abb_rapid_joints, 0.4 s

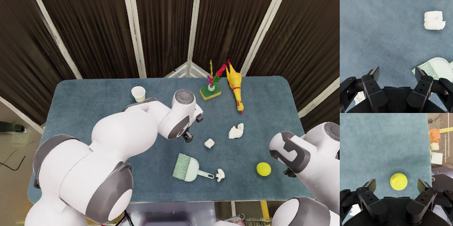R joints -22 -10 -19 -154 -6 145 19, 311 -513 150, 0 -1 -100, -98 17 0, 85. L joints -26 20 -9 -123 5 143 -28, 466 -75 106, 0 0 -100, -82 -57 0, 72. Camera 58 -17 1074, 47 -1 -88, -1 -100 0
T_ROB_R: MoveAbsJ [-22.2,-9.5,-18.9,-154.2,-5.7,145.1,18.9], vmax, fine, tool0;
T_ROB_R: g_MoveTo 84.9;
T_ROB_L: MoveAbsJ [-25.6,19.7,-9.3,-123.5,4.9,142.9,-28.2], vmax, fine, tool0;
T_ROB_L: g_MoveTo 71.9;

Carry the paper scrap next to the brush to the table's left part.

T_ROB_R: g_MoveTo 85.0;
T_ROB_L: MoveAbsJ [-31.4,24.5,-8.9,-115.9,5.8,139.8,-41.2], vmax, fine, tool0;
